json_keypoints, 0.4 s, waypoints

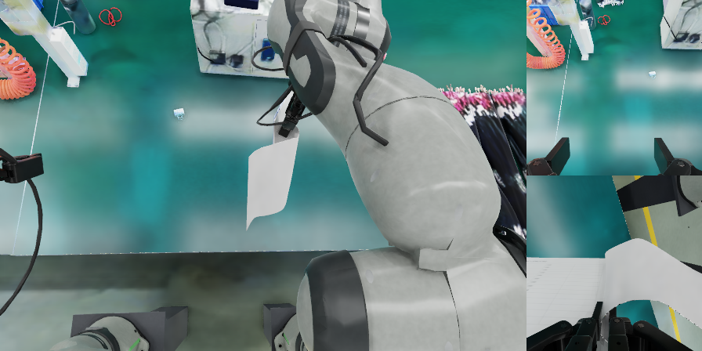R 480 -171 347, -39 23 -89, -83 33 45, 11. L 352 307 501, 50 0 -86, 0 -100 0, 88. Camera 163 -54 1047, 28 -9 -96, -2 -100 8
{"right": {"points": [527.1, -198.9, 453.6, 492.9, -175.9, 339.9, 467.5, -165.9, 353.6]}, "left": {"points": [292.1, 307.5, 604.6, 352.6, 253.3, 500.9, 352.4, 361.5, 500.8]}}

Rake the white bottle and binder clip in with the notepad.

{"right": {"points": [518.2, -215.1, 434.0, 481.7, -227.9, 320.0, 464.0, -221.1, 326.7]}}
